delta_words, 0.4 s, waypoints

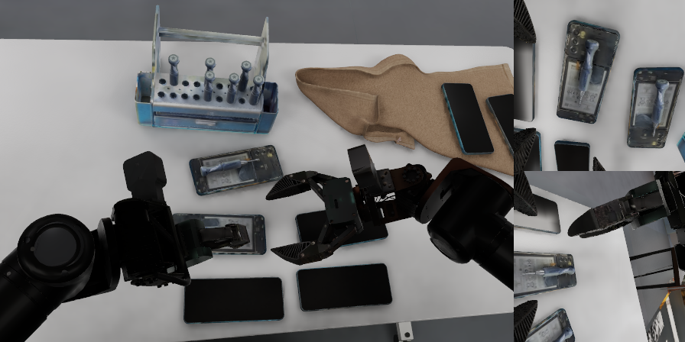R 129 804 249, -89 43 -13, -4 21 98, 94. L 60 824 206, 44 88 17, 85 -47 25, 94. Camera 889, 14 91 39, 99 -15 0

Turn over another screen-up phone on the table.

R right 8 up 33 near 2 tipnear 5 cw 1 tipleft 9 close 1 L right 10 down 7 near 25 tipaway 10 cw 24 tipleft 4 close 1
